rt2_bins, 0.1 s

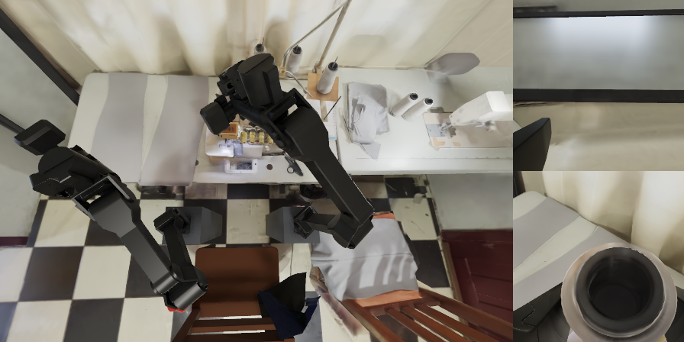R 308 40 381, 65 56 -51, 64 -77 -2, 38. L 187 443 350, 54 83 -11, 21 -1 98, 71. Camera -3 -11 812, 26 -5 -96, 0 -100 5

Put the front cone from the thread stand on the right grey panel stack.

0 134 154 112 125 132 135 160 128 128 128 128 128 128 45
